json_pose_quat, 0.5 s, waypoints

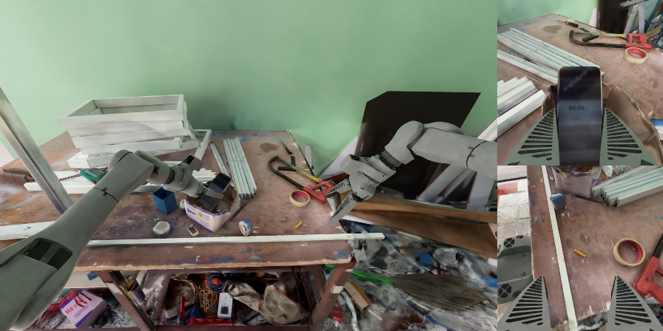R 588 -281 129, 10 46 -88, 98 -21 0, 119. L 697 169 105, 53 -46 -71, -66 -75 0, 81. Base. Camera 49 24 655, 84 0 -54, 1 -100 1
{"right": {"position": [0.588, -0.281, 0.129], "rotation": [0.154, -0.755, -0.609, -0.188], "gripper": 0.119}, "left": {"position": [0.697, 0.169, 0.105], "rotation": [0.133, 0.865, -0.328, 0.356], "gripper": 0.081}, "base": [0.000, 0.000, 0.000]}

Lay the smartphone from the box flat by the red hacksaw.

{"left": {"position": [0.696, 0.167, 0.208], "rotation": [0.136, 0.865, -0.327, 0.357], "gripper": 0.040}}
